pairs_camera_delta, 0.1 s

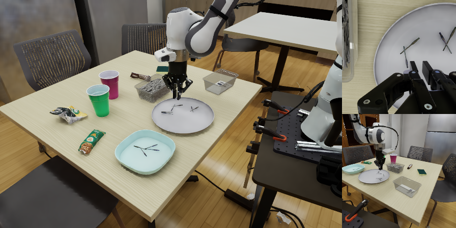R 25 -76 998, -1 82 57, 87 28 -39, 16. Camera 583, -1 -82 -58

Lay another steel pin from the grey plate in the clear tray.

position x=-15 y=+19 z=+13 rotation rx=+0.5 ry=-5.0 rz=-4.8 grip=-1
